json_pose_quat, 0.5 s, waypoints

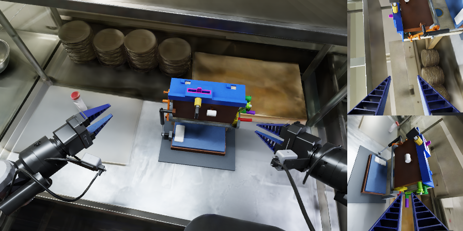R 441 -121 259, 50 78 -38, 60 0 80, 19. L 402 295 284, 81 -58 -8, -1 12 -99, 53. Camera 95 54 851, 50 10 -86, 19 -98 0
{"right": {"position": [0.441, -0.121, 0.259], "rotation": [0.010, 0.434, 0.707, 0.558], "gripper": 0.019}, "left": {"position": [0.402, 0.295, 0.284], "rotation": [0.338, -0.305, 0.669, -0.588], "gripper": 0.053}}

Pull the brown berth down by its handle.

{"right": {"position": [0.468, -0.053, 0.235], "rotation": [0.152, 0.266, 0.698, 0.647]}, "left": {"rotation": [0.338, -0.305, 0.668, -0.588], "gripper": 0.054}}
